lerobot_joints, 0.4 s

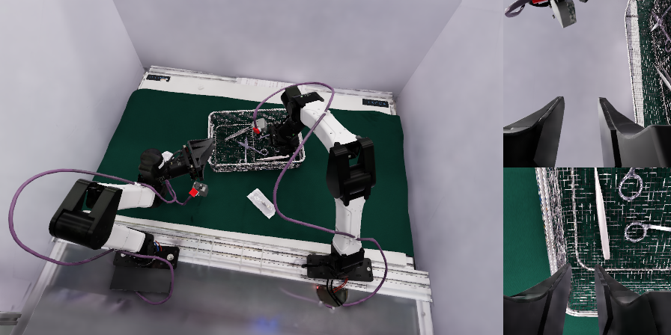R joints 22 119 102 -67 -23 -72, 373 -119 98, -6 40 -92, 100 9 -3, 22. L joints -12 82 18 63 51 90, 320 120 189, 44 -90 -2, -2 1 -100, 33. Camera -159 -41 932, 48 3 -88, 6 -100 0
{"right_j1.pos": 21.7, "right_j2.pos": 118.7, "right_j3.pos": 101.8, "right_j4.pos": -67.2, "right_j5.pos": -23.1, "right_j6.pos": -72.0, "right_grip.pos": 25, "left_j1.pos": -12.3, "left_j2.pos": 82.0, "left_j3.pos": 17.8, "left_j4.pos": 63.1, "left_j5.pos": 51.1, "left_j6.pos": 89.8, "left_grip.pos": 38}

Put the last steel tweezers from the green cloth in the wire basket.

{"right_j1.pos": 14.9, "right_j2.pos": 99.0, "right_j3.pos": 86.1, "right_j4.pos": -63.0, "right_j5.pos": -22.3, "right_j6.pos": -56.0, "right_grip.pos": 33, "left_j1.pos": -12.3, "left_j2.pos": 82.0, "left_j3.pos": 17.8, "left_j4.pos": 63.1, "left_j5.pos": 51.1, "left_j6.pos": 89.8, "left_grip.pos": 40}
